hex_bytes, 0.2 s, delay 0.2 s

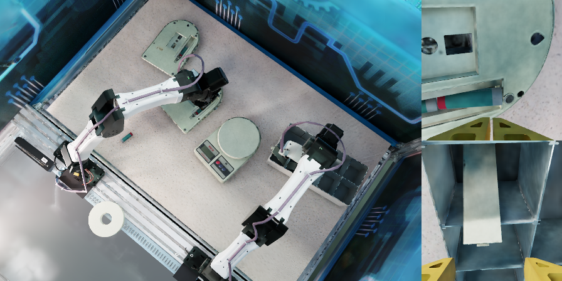R 326 1155 169, 18 98 -4, 52 -6 85, 39. L 1 1203 434, 26 94 24, 69 -35 63, 0. Camera 1281, 0 98 22, 100 0 0

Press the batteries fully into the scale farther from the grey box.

7FF80580180080080091880C7D286C82B8107EFFFF
